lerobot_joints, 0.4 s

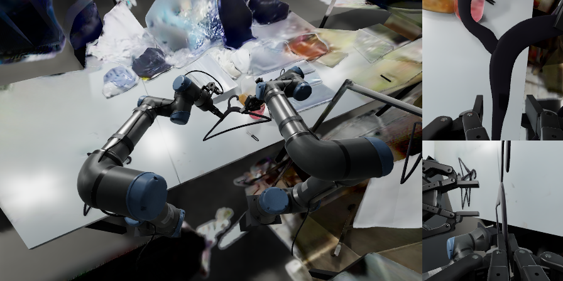R joints -89 -92 -101 -94 144 -22, 443 -226 340, -18 80 -57, 12 -56 -82, 5. L joints -107 -91 -104 -57 61 33, 452 -104 316, 11 -55 -83, -84 -50 22, 48. Camera -181 -19 1086, 52 -3 -85, -8 -100 -1
{"right_j1.pos": -89.4, "right_j2.pos": -91.8, "right_j3.pos": -100.9, "right_j4.pos": -94.3, "right_j5.pos": 144.0, "right_j6.pos": -21.6, "right_grip.pos": 6, "left_j1.pos": -106.9, "left_j2.pos": -91.3, "left_j3.pos": -103.8, "left_j4.pos": -56.7, "left_j5.pos": 60.6, "left_j6.pos": 32.6, "left_grip.pos": 55}

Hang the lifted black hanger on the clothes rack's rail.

{"right_j1.pos": -89.4, "right_j2.pos": -91.8, "right_j3.pos": -100.9, "right_j4.pos": -94.3, "right_j5.pos": 144.0, "right_j6.pos": -21.6, "right_grip.pos": 0, "left_j1.pos": -101.8, "left_j2.pos": -84.4, "left_j3.pos": -100.4, "left_j4.pos": -69.6, "left_j5.pos": 59.1, "left_j6.pos": 38.2, "left_grip.pos": 55}
